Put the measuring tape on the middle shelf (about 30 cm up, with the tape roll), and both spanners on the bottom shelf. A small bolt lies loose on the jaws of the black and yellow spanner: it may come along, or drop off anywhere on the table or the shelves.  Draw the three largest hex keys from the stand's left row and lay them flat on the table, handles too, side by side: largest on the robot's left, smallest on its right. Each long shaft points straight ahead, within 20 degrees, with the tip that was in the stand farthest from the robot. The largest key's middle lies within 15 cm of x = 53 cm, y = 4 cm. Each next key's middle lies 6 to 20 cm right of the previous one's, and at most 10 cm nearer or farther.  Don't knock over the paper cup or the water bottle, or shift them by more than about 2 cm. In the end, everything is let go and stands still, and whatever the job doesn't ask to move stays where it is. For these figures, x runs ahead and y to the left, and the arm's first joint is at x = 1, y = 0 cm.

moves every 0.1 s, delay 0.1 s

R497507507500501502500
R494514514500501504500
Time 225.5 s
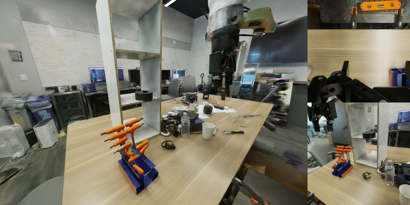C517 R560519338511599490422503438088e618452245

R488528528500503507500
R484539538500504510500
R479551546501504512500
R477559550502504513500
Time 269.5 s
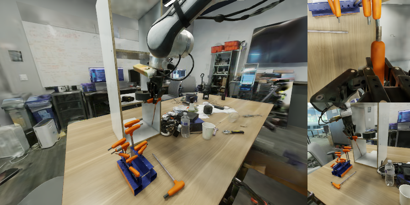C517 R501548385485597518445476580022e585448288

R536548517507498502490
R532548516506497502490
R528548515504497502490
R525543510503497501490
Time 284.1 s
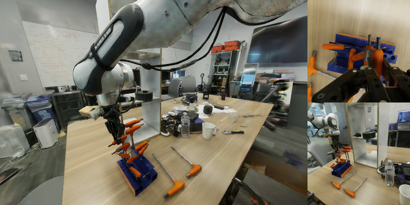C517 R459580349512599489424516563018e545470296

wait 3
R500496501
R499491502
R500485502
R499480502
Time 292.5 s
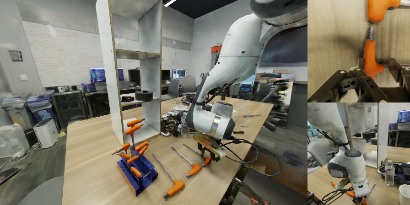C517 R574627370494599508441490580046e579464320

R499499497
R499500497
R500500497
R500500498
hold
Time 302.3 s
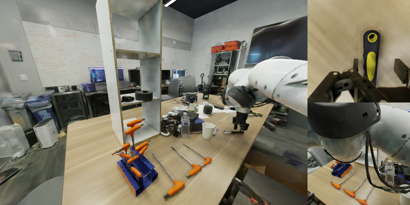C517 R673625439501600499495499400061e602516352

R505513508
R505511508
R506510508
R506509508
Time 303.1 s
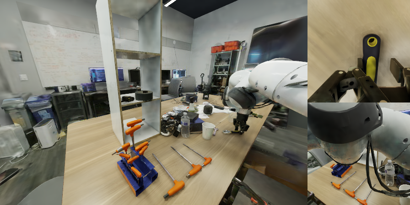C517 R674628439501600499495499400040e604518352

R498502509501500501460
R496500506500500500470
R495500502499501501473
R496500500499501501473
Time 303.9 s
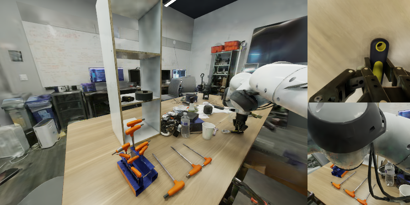C517 R674628442500600500495500400027e606520352

R498500498
R499500498
R499500498
R499500498
R499500498
R499500498
R499500498
R499500498
R500500498
R500500498
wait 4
R499489498
R498479497
R492461494
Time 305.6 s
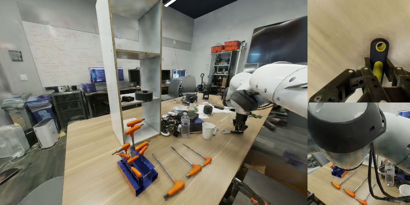C517 R674628441499600499495499400027e605519352

R487444492
R477432486501500500490
R468426480
R459429471502500502490
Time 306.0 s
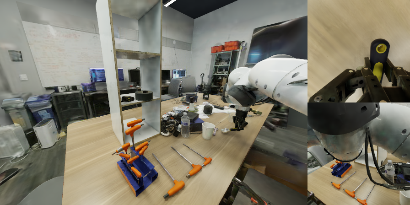C517 R669616440500600499494499400027e599510351

R453434465502500503490
R447441459502500504490
R443446456502500504490
R438452455503500503490
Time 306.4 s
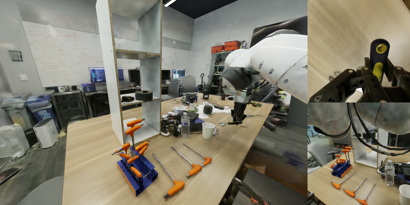C517 R655600432497600498493498400027e587494344

R434457455503500502490
R430463457504500501490
R427468458504501500490
R425474460505501500490
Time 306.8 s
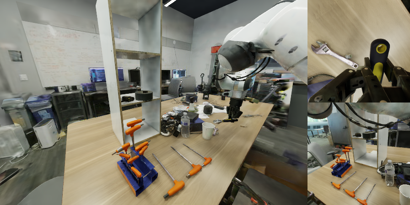C517 R638592422495600497494497400027e576480334

R424478461505501500490
R424482463505501500490
R424485465505501500490
R424488469505501501490
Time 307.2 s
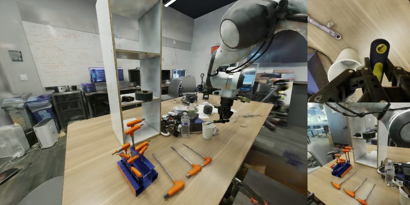C517 R614588411495600497493497400027e568468319

R423491473506502502490
R423494478507503504490
R424495482507504505490
R424497487507505507490
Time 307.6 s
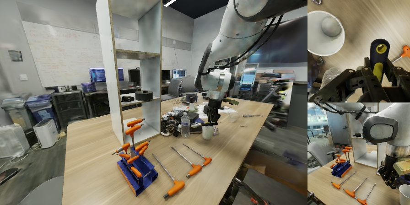C517 R588589402494600498491497400027e565461306

R424498492508506509490
R421500499509507511490
R420502503509508513490
R421503507509510514490
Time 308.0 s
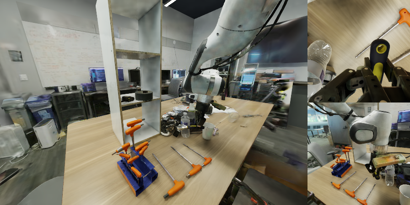C517 R561592396485599501485499401027e564459300

R423504510509511515490
R426505515509511516490
R429506520509511516490
R432507527509510517490
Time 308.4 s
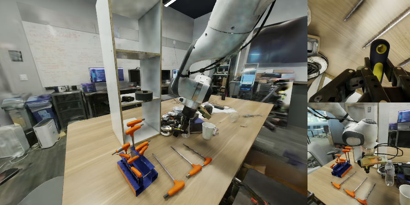C517 R535597393468595507474498403027e561461300

R434510531510509517490
R436513534510508517490
R438516535511506517490
R442518537512504519490
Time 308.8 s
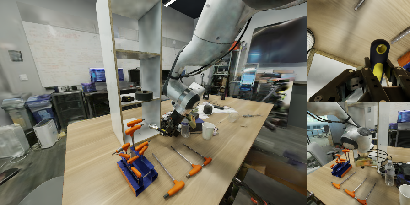C517 R515600396452587513467496406027e556465304

R444519538512503520490
R450518539512501521490
R456517539513500521490
R468514537513499517490
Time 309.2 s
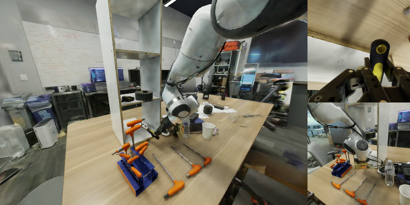C517 R496606401433571521465495407027e550474310

R477512532512499514490
R488506525509499507490
R495501519507499503490
R499497514505500500490
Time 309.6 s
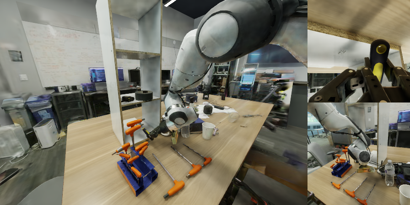C517 R488611407423559525466496406027e548482317

R500495511505500500490
R501495509504500499490
R502496509504500499490
R503497508503500499490
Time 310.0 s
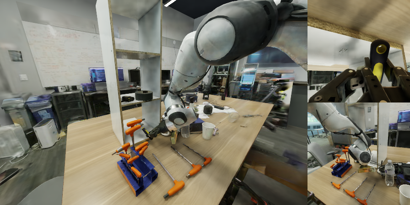C517 R487610409422557526467498406027e547483318

R503498506
R503500503
hold
hold
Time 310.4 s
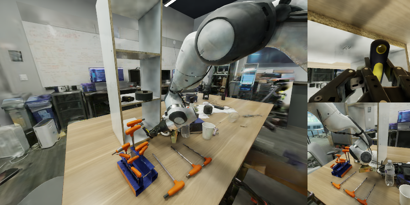C517 R488610411422557527467500406027e548483318

hold
hold
hold
hold
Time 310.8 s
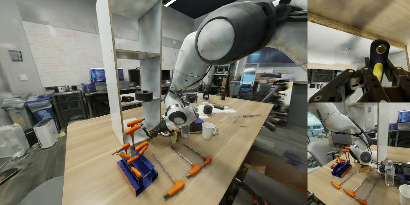C517 R488610411423558527467500406027e548483319

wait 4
R491499503500501500490
R483499507500502500490
R472500512500503500490
R464504514499503500490
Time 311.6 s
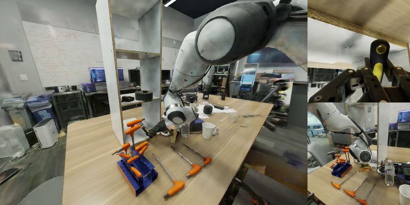C517 R485609412423557529465501406027e547484318

R460509516498503499490
R460514518498503499490
R464520518498503499490
R468525517
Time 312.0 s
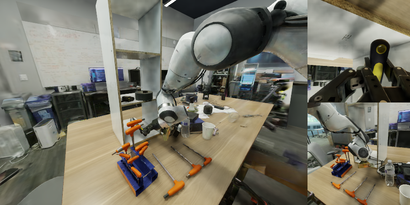C517 R474608416424557531463501407027e544488318

R474528515
R479530513
R483530511
R485529510
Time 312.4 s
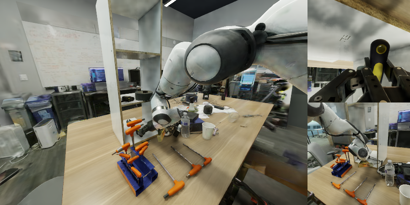C517 R468613419424557531462501407027e541495320

R488527508
R490525507
R493521506
R494518505
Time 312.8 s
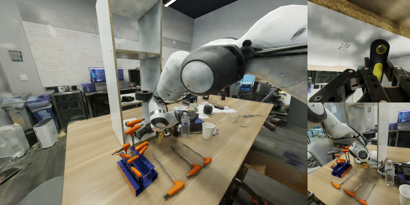C517 R465618420424557532462501407027e539500321

R496514505
R498513503
R499513503498500500528
R500513502498500500528
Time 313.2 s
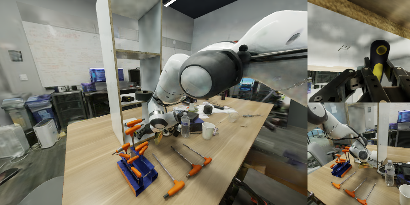C517 R464618420424557532462501407027e539502321

R500513502498500500528
R500513502498500500521
R501513501498500499512
R500510501
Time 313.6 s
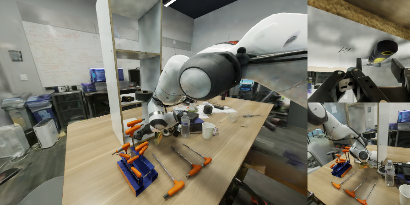C517 R464620421424557532462500408055e539503322

R500505500
hold
hold
R501498499
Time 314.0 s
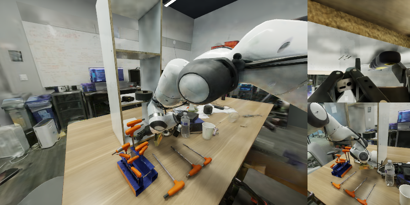C517 R464622421424558531462500408055e538505322

R501498499
R501499499
R501499499
R501498499
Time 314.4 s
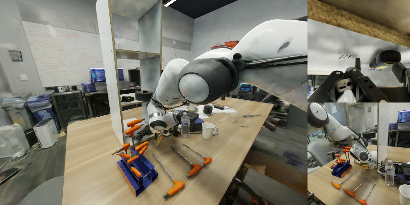C517 R464622421424558531462500407055e538505322

R501498499
R501498499
R501498499
R501498499
R501498499
R501498499
R501499499
R501499498
R501500498
R501500498
R501500498
R501500498
R501500498
hold
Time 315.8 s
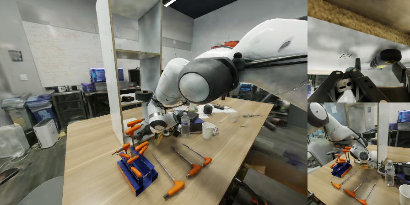C517 R464622421425558531462500407055e538505322

hold
hold
hold
hold
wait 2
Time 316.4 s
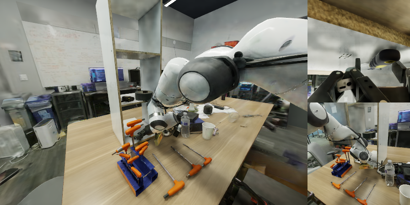C517 R464621421425558531462500407055e538504322

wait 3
R506492498
R513484495
R525477490
R535472485
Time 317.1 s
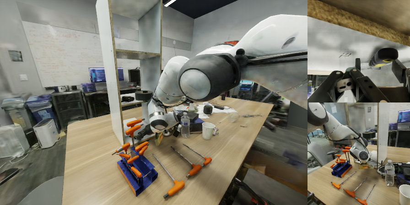C517 R467620420425559531461499408055e540500321

R545468481500500501500
R550465478498501502500
R554456479495503503500
R555447481492505504500
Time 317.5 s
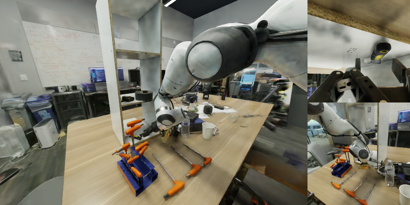C517 R479613417427561532459499409055e544490319

R555437485488508505500
R554430488486511507500
R555427492485512507500
R557428494484514506500
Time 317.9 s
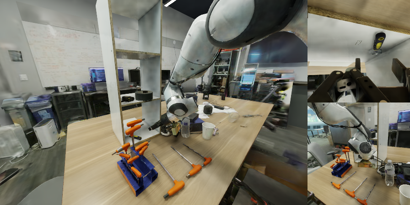C517 R495598414429563531451488413055e554474314

R561431499484514504500
R563434502484514502500
R567439508485514501500
R569443512485513500500
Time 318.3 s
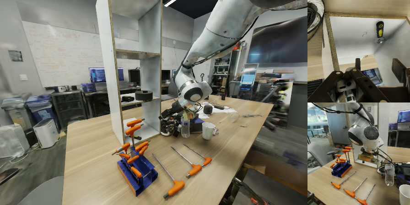C517 R517577415433568529439473425055e570460307

R573451517485514500506
R575457521485514499506
R576470524483516499505
R576481527482519499500
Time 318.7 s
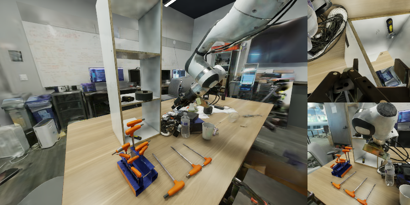C517 R541564420440575528428465440061e581454303

R576493533480522499500
R576501538480525499500
R575512542480527498500
R576521546480529496500
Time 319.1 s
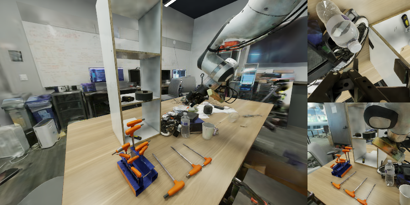C517 R562562426446580527417457463061e585454305

R575530547479530495500
R574536548479531495500
R573543545480532493500
R573548542480532492500
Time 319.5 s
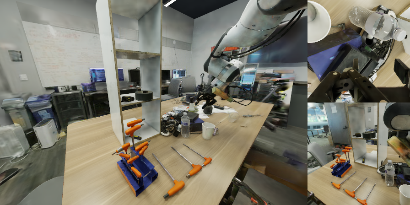C517 R588570436459587526410457505061e583461316

R569555534479532489500
R566560528479531488500
R559565519479529485500
R554568512479527484500
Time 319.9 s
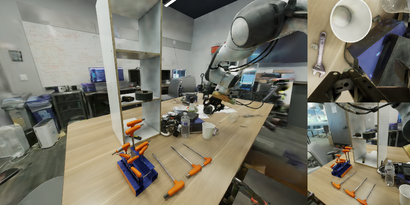C517 R609586440477595519414471543061e579473329

R543565506481523484500
R535560502483519485500
R526549501487514487500
R519539501489510489500
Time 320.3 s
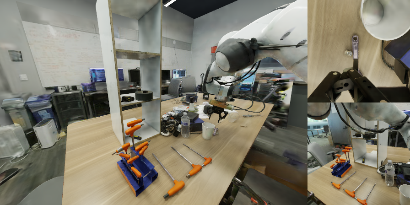C517 R619602439492599507422490562061e576484337

R512524504493506493500
R506512507495503496500
R503505508497501498500
R501502507
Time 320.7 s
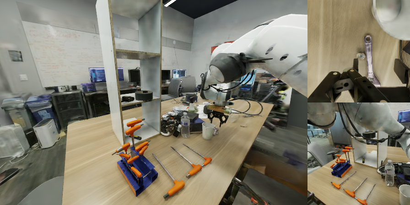C517 R623609438500600502426499567061e574491341

R500502506
R499503505
R500504505
R501504505
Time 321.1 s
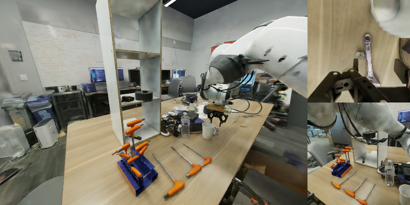C517 R623609438500600500426500568061e574492341

R501503503
R501502502
hold
hold
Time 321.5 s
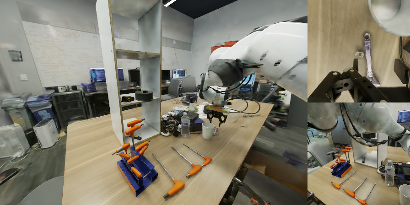C517 R623610439501600499426501567061e573494342

R500498500
R500498499
R499498499
R498498499
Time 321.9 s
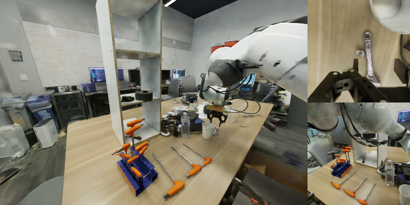C517 R624610439501600499426501568061e574495342

R498498499
R498498499
R498498499
R503507504500499501495
R508515508500499501495
R514526513500498501490
R519535517500497501494
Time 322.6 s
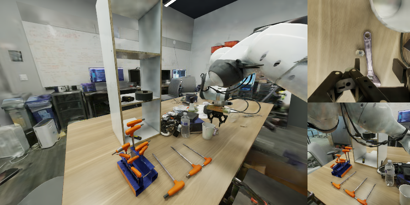C517 R624611440500600500427500568056e575495343

R518540516500496500494
R514541514500496499500
R508536511500497499500
R503531510501497499500
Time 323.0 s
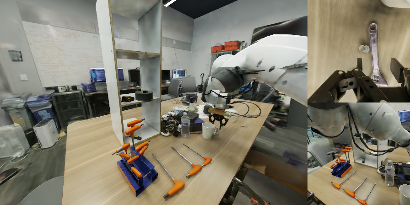C517 R629620442499600498426501567049e580502347

R501525509502498499500
R500522509502498499500
R501519509503499499500
R502517509503499499500
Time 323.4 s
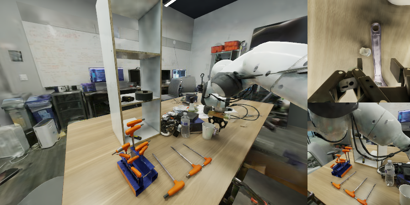C517 R629624443499600497425502566049e581506348

R503516508503499499500
R503515508503499499500
R503514508504500499500
R503513508504500499500
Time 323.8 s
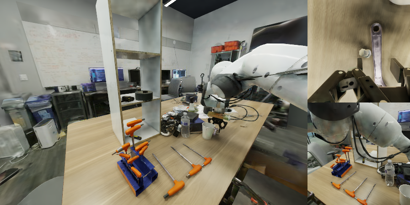C517 R629626443500600496425502566049e581507349

R502512508504500499500
R502511507503499499500
R502511507503499500460
R502510507503499499460
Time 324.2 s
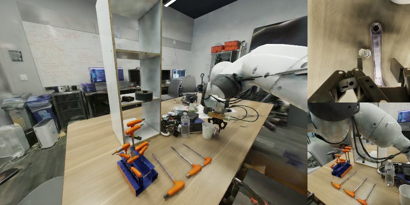C517 R629626443500600497425502566047e581507349

R503510506503499499460
R502507504502499499462
R501504503501499500472
R502503500500499500481
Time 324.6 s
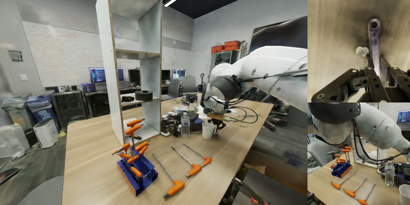C517 R629628445500600500425500566017e581508349

R502503499500500500484
R502503499500500500484
R502503499500500500484
R501503499
R501503499
R500503499
R500503498
R500503499
R500503499
R500503499
R500503498
R500503499
R500503499
R500503499
R500503498
R500503499
R500503499
R500503499
R500503499
R500503499
R501492498
R501480498500499500490
R505461497501494499490
R508442495502489499490
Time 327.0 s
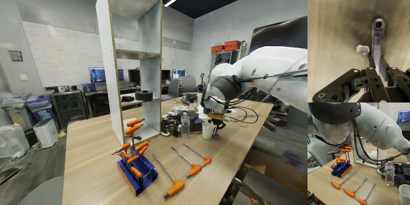C517 R630628445500600500423500564015e582507349

R513430492504482499490
R514425486506476500490
R511433478507472500490
R508443472507470501490
